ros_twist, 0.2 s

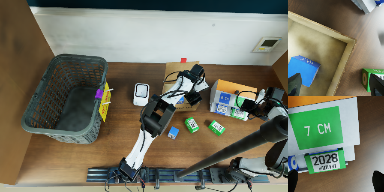R 313 -400 139, 45 -21 -87, -43 -90 0, 89. L 384 -86 141, 17 -39 -91, -89 -46 3, 81. Camera -119 211 940, 54 -3 -84, 0 -100 4

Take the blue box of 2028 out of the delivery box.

right_twist: {linear: {x: 0.000, y: 0.000, z: 0.000}, angular: {x: 0.00, y: 0.00, z: 0.00}}
right_gripper: {position: 0.089}
left_twist: {linear: {x: 0.090, y: 0.113, z: -0.020}, angular: {x: -0.11, y: -0.02, z: -0.33}}
left_gripper: {position: 0.080}
